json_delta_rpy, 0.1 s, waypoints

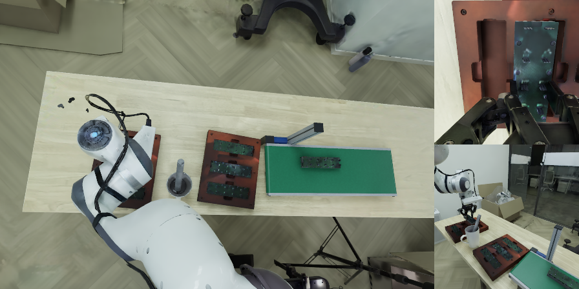R 596 346 108, 3 -2 -100, -99 14 -3, 39. Camera 454 204 1004, 20 -18 -96, -3 -98 18

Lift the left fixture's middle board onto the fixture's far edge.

{"arm": {"position": {"x": 50.0, "y": -1.4, "z": 0.0}, "rotation": {"roll": 1.3, "pitch": 1.8, "yaw": 0.6}, "grip": 0.00}}
